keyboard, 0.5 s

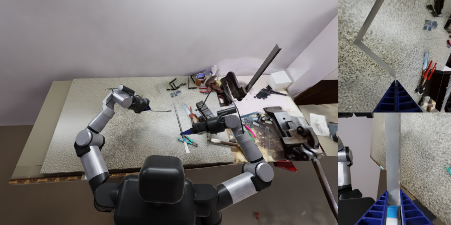R 91 840 324, -87 49 2, 48 85 22, 22. L -130 908 533, 44 85 30, 71 -53 46, 3. Camera 1046, 1 87 49, 100 -1 0

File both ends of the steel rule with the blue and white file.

R> a4 f4 s5 x22 L> a5 f1 w8 k2 q3 l1 x3
